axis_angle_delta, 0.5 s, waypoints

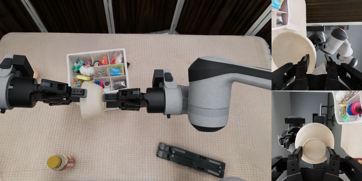R 323 57 303, -4 100 0, 0 0 -100, 50. L 317 128 363, 4 -97 -24, 0 -24 97, 34. Camera 147 -21 841, 36 1 -93, 2 -100 0

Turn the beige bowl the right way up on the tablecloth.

right position: -0.1 0.0 0.0; rotation: 0.14 0.83 0.54 0.1; gripper: 1.0
left gripper: 0.0
